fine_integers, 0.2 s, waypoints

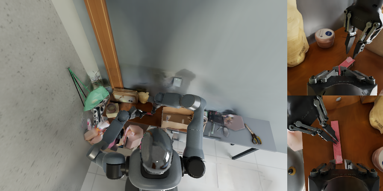R 539 -11 47, 6 19 -98, 95 -30 0, 22. L 545 43 39, 42 -65 -64, -84 -55 0, 6. Camera -138 37 1373, 55 2 -83, 1 -100 -2
53923,-1139,4691,-24301,-17751,-2506,2237,54467,4326,3919,22203,-12038,10478,605

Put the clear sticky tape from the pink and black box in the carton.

53933,-1099,4315,-24316,-17769,-2414,2188,54323,4386,3479,22232,-12007,10422,585
